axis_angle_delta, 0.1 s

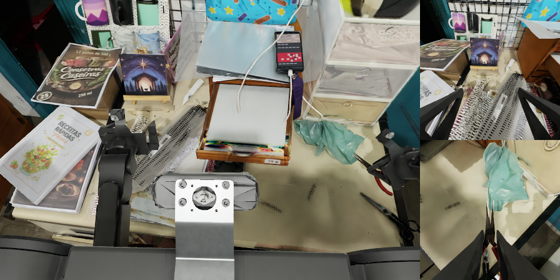R 356 -424 108, 39 32 -86, 63 -77 0, 23. L 446 230 185, 93 0 -36, 1 -100 3, 99. Camera -4 -17 841, 52 5 -85, 3 -100 -4

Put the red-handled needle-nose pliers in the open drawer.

right position: 0.0 -0.3 0.5; rotation: -0.82 -0.49 0.30 0.4; gripper: 0.0
